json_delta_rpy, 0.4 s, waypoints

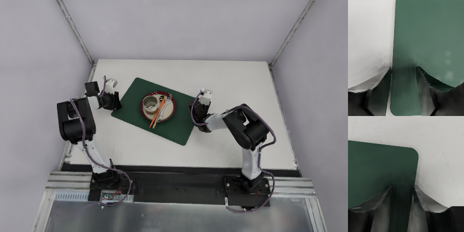R 405 -104 21, 87 -14 -48, -22 -97 -11, 30. L 414 351 22, 63 -33 -70, -30 -94 17, 32. Camera -166 15 950, 49 2 -87, 3 -100 -1

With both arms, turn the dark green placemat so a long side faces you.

{"right": {"position": {"x": -3.1, "y": 0.6, "z": -0.9}, "rotation": {"roll": 0.8, "pitch": 0.0, "yaw": -1.0}, "grip": 0.35}, "left": {"position": {"x": 1.1, "y": -1.8, "z": -1.4}, "rotation": {"roll": -0.1, "pitch": -0.1, "yaw": -0.5}, "grip": 0.35}}
